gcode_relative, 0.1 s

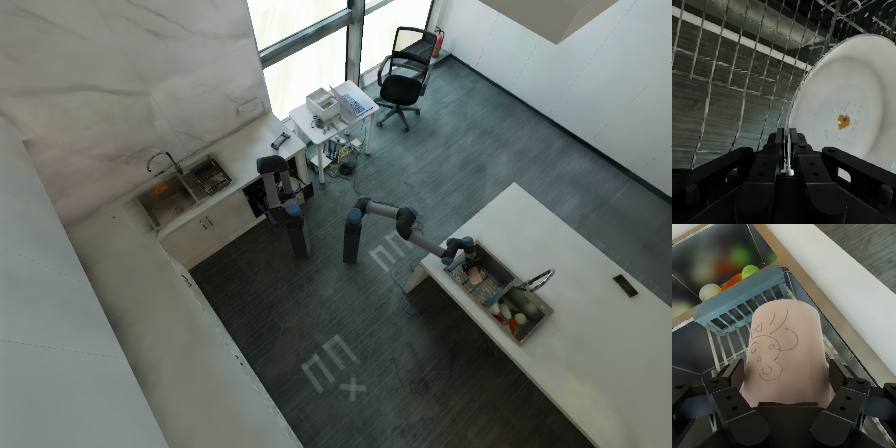R -377 -1179 498, -55 -37 -75, -31 92 -24, 75. L 384 453 155, 40 -19 -90, 81 -39 44, 5. Camera -1284 -242 2874, 45 5 -89, 11 -99 0

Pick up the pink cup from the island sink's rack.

T1 G91 G1 X0.0 Y0.0 Z0.0 A0.0 B0.0 C0.0 S34.6
T2 G91 G1 X0.0 Y0.0 Z0.0 A0.0 B0.0 C0.0 S29.9
